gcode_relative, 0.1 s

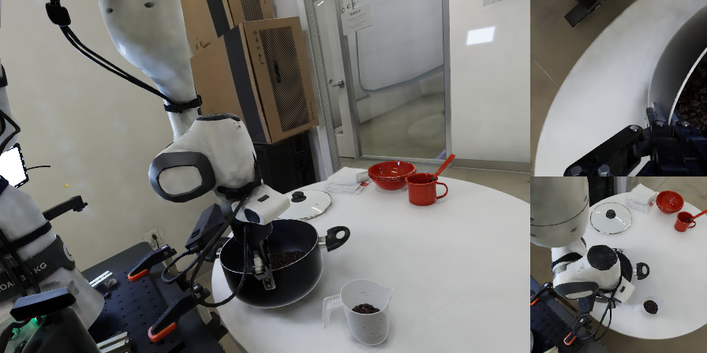R 333 -123 103, 0 -2 -100, 61 79 -2, 4. Camera 133 -522 474, 51 80 -32, 77 -59 -24

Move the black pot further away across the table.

G91 G1 X-0.1 Y0.4 Z0.1 A0.0 B0.0 C0.0 S0.1
